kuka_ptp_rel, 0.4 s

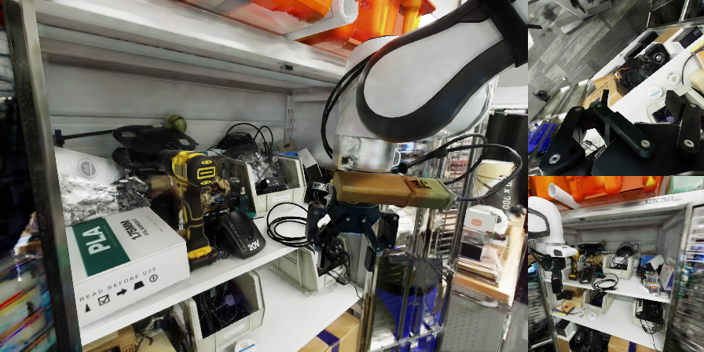R joints 2 -13 14 -137 4 127 40, 453 138 52, 2 4 -100, 45 89 5, 77. Camera 167 443 286, 87 -45 -21, -45 -89 3

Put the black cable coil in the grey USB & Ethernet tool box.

PTP_REL {A1 -2.14, A2 1.25, A3 1.00, A4 -0.34, A5 -1.58, A6 7.14, A7 15.50}
GRIP(75.1)
